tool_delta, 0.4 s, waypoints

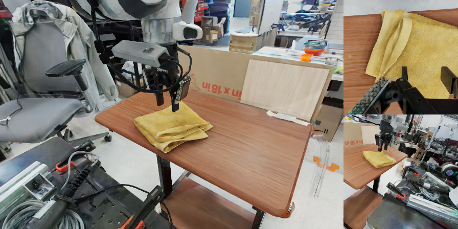R -28 264 469, -1 100 -2, -77 0 64, 52. Camera 349, -3 53 84, 100 6 0

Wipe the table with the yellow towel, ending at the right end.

R488494509499498501501
